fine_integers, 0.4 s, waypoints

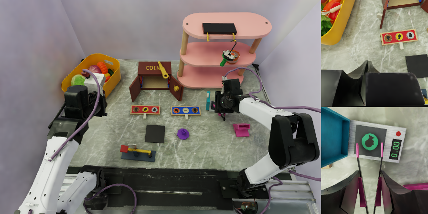R 369 -255 65, 58 -3 -81, -2 -100 2, 36. L 271 276 232, 86 -13 -50, -15 -99 1, 0. Camera -144 44 846, 55 1 -83, 2 -100 1
36880,-25473,6466,29656,-124,9557,3596,27106,27640,23247,26466,-1914,15247,0

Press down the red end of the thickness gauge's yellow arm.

37347,-25445,6261,29828,98,9642,3488,27112,27688,23299,26568,-1858,15175,0
